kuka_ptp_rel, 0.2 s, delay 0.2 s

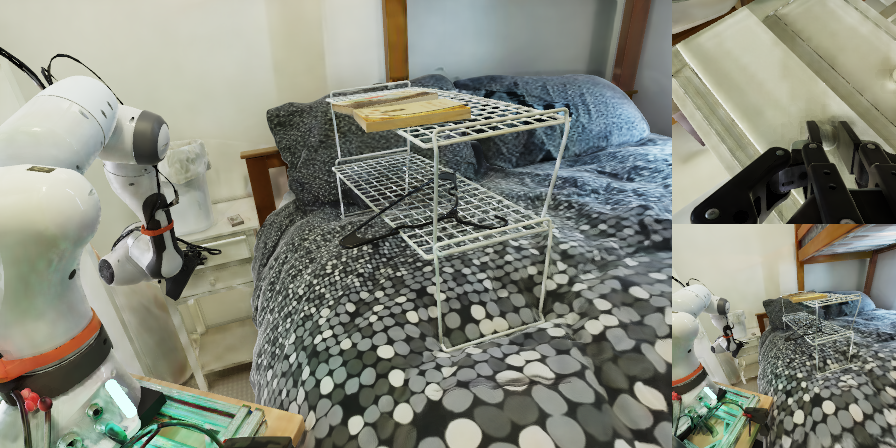R joints 20 70 20 -93 -142 120 91, 629 363 -126, 90 -2 -44, -37 51 -78, 19. Camera -229 -558 490, 82 39 -43, 37 -92 -12

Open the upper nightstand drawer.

PTP_REL {A1 -0.13, A2 -1.31, A3 -0.17, A4 -3.75, A5 -0.58, A6 -1.78, A7 2.00}
GRIP(0.0)
